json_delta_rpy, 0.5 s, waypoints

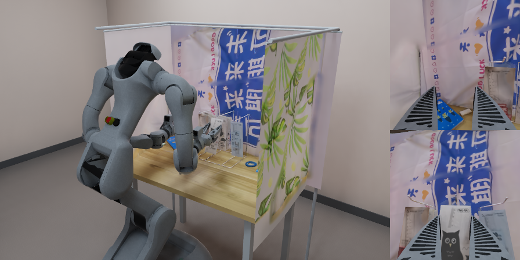R 547 10 240, 95 13 28, 13 -99 1, 68. L 493 234 227, 94 34 -3, 34 -94 0, 85. Camera -992 -1146 915, 72 61 -34, 65 -76 0

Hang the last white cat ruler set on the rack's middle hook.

{"right": {"position": {"x": 17.4, "y": 1.9, "z": -1.0}, "rotation": {"roll": 0.3, "pitch": 0.2, "yaw": 0.1}, "grip": 0.53}, "left": {"position": {"x": 0.0, "y": -0.2, "z": -0.1}}}
